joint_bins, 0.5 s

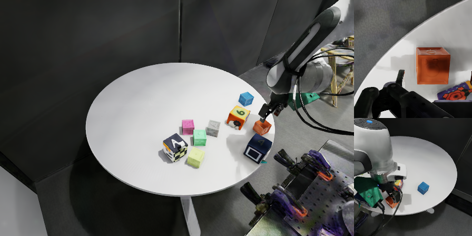R joints -18 27 -7 -141 14 166 -26, 416 -210 94, -1 0 -100, 18 98 0, 88. Camera 218 488 676, 55 -45 -70, -62 -78 1

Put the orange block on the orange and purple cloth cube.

129 130 128 129 129 128 127 255
